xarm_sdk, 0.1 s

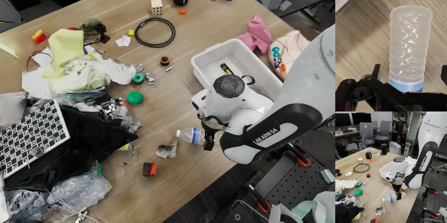R 440 116 65, 0 0 -100, -68 73 0, 84. Camera 310 406 826, 35 -28 -89, -62 -78 0
arm.set_servo_cartesian([440.4, 115.9, 65.0, -179.8, 0.1, -136.9])
arm.set_gripper_position(850)

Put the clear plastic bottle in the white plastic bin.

arm.set_servo_cartesian([443.6, 116.3, 46.0, -179.8, 0.1, -137.3])
